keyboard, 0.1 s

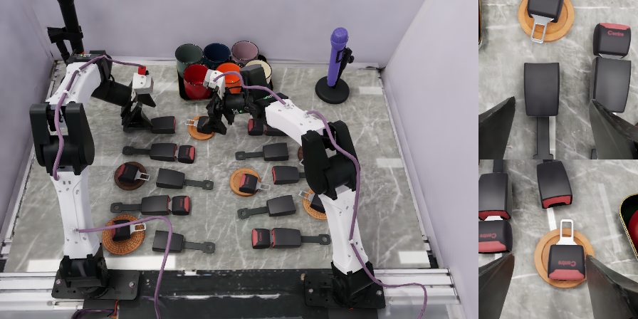R -39 864 631, -90 42 13, 14 -1 99, 74. L -200 863 633, 85 53 4, 5 0 -100, 74. Camera 963, 5 87 49, 100 -6 0

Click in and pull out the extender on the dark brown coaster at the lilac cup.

R> a7 r2 s10 x12 L> a4 r2 s8 e1 j1 x1
